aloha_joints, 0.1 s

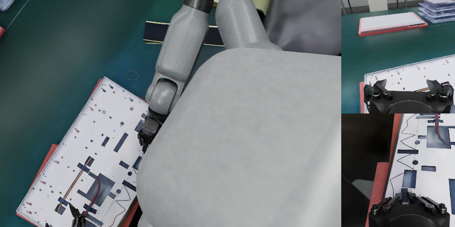R joints 19 45 -101 129 51 -25 -1, 177 32 73, -10 56 -82, 98 17 0, 14. L joints 116 -69 -72 -137 -23 33 32, 300 325 204, 79 -23 -56, -28 -96 0, 89. Camera 102 -11 1059, 8 -13 -99, -85 -53 0
[2.028, -1.209, -1.254, -2.389, -0.409, 0.570, 0.557, 1.00, 0.331, 0.787, -1.756, 2.243, 0.890, -0.445, -0.025, 0.16]

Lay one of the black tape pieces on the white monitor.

[2.028, -1.209, -1.254, -2.389, -0.409, 0.570, 0.557, 1.00, 0.333, 0.789, -1.759, 2.245, 0.886, -0.446, -0.016, 0.32]
